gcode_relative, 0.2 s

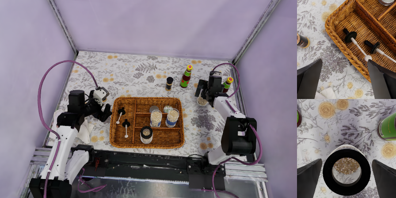R 405 -321 87, 69 -15 -71, -20 -98 0, 83. L 232 232 171, 63 -52 -58, -63 -77 1, 75. Camera -156 2 990, 49 2 -87, 6 -100 2

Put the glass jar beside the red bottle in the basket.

T1 G91 G1 X-0.1 Y0.0 Z0.4 A0.0 B0.0 C0.0 S80.5
T2 G91 G1 X0.0 Y0.0 Z0.0 A0.0 B0.0 C0.0 S76.0
